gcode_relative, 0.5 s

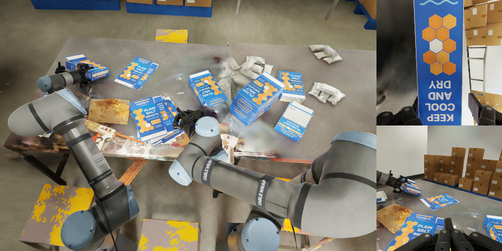R 482 -3 265, 84 50 -22, 53 -85 8, 0. L 885 552 78, 79 -39 -47, 42 -22 88, 70. Camera -113 -49 1037, 56 0 -83, 3 -100 2

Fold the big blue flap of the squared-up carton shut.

T1 G91 G1 X0.0 Y0.0 Z0.0 A0.0 B0.0 C0.0 S0.0
T2 G91 G1 X-11.8 Y5.4 Z-28.1 A0.0 B0.0 C0.0 S69.9
